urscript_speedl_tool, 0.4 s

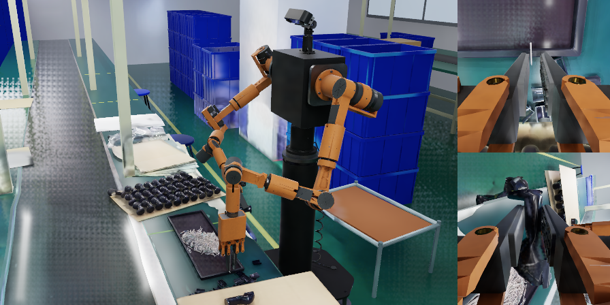R 59 794 1579, 37 48 -80, -5 -85 -53, 16. L 7 873 1317, -2 100 6, 94 0 35, 11. Camera 915, 0 34 94, 100 0 0

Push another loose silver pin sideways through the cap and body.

speedl(in_tool([0.000, 0.000, 0.000, 0.00, 0.00, 0.00]), a=5) # right
rq_move(255) # right
speedl(in_tool([-0.010, -0.003, 0.001, 0.00, 0.07, -0.02]), a=5) # left
rq_move(210) # left
